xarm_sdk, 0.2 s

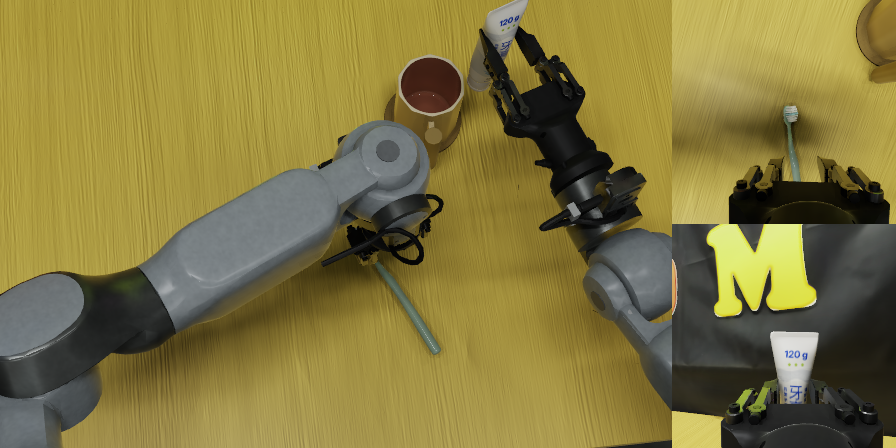R 644 -205 254, 94 33 1, 33 -94 -6, 35. L 463 -69 64, 2 -4 -100, 31 -95 5, 39. Camera 114 36 1345, 29 -3 -96, -12 -99 0
right.set_servo_cartesian([643.8, -205.3, 253.5, -81.8, -86.7, -79.0])
right.set_gripper_position(331)
left.set_servo_cartesian([463.0, -68.7, 64.4, 177.2, -0.1, 18.2])
left.set_gripper_position(367)

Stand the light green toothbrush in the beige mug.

right.set_servo_cartesian([648.8, -201.3, 252.2, -34.6, -88.3, -125.2])
right.set_gripper_position(0)
left.set_servo_cartesian([458.6, -67.8, 60.3, 178.3, 1.6, 20.2])
left.set_gripper_position(358)
